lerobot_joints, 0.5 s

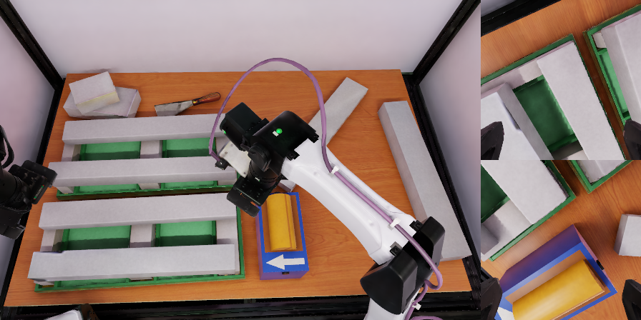R joints 43 109 109 -83 0 -14, 280 -44 194, 8 8 -99, 83 -56 2, 88. L joints 21 79 77 -78 -5 -48, 238 409 200, 15 14 -98, 93 -36 9, 88. Camera -6 1 870, 47 -2 -88, 0 -100 2
{"right_j1.pos": 43.3, "right_j2.pos": 109.3, "right_j3.pos": 109.5, "right_j4.pos": -83.1, "right_j5.pos": -0.1, "right_j6.pos": -13.5, "right_grip.pos": 99, "left_j1.pos": 20.5, "left_j2.pos": 78.8, "left_j3.pos": 77.3, "left_j4.pos": -77.5, "left_j5.pos": -4.7, "left_j6.pos": -48.1, "left_grip.pos": 100}

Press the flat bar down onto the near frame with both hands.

{"right_j1.pos": 20.6, "right_j2.pos": 81.7, "right_j3.pos": 88.6, "right_j4.pos": -79.6, "right_j5.pos": -3.6, "right_j6.pos": -15.1, "right_grip.pos": 100, "left_j1.pos": 22.0, "left_j2.pos": 76.3, "left_j3.pos": 78.8, "left_j4.pos": -77.3, "left_j5.pos": -11.9, "left_j6.pos": -36.6, "left_grip.pos": 100}
